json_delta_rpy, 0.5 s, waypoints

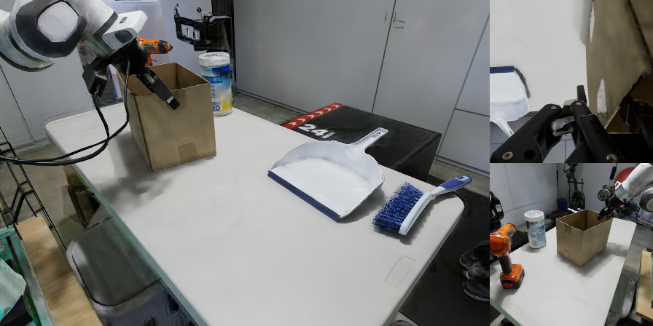R 480 33 188, 54 -13 -83, 22 98 -1, 36. Camera 145 -598 437, 57 63 -53, 73 -68 -3

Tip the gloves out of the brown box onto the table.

{"arm": {"position": {"x": 12.5, "y": 1.6, "z": -8.5}, "rotation": {"roll": 0.4, "pitch": 0.4, "yaw": -0.3}, "grip": 0.00}}
